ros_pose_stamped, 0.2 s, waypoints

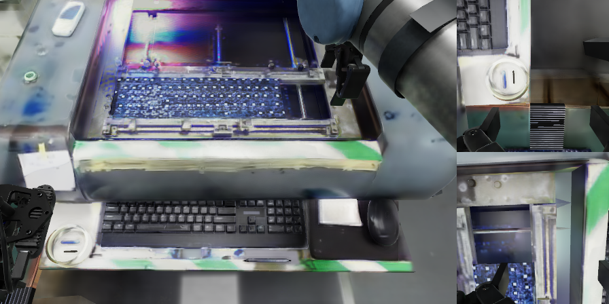R 489 -355 265, 1 0 -100, -96 26 0, 87. L 362 203 162, 0 0 -100, -97 26 0, 87. Camera 141 -31 700, 50 -20 -84, -29 -95 5
right_pose: {position: {x: 0.4887, y: -0.3554, z: 0.2653}, orientation: {x: -0.607, y: 0.795, z: -0.001, w: 0.003}}
right_gripper: {position: 0.0872}
left_pose: {position: {x: 0.3616, y: 0.2032, z: 0.1623}, orientation: {x: 0.609, y: -0.793, z: -0.001, w: 0.001}}
left_gripper: {position: 0.0873}

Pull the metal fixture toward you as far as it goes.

finished: true
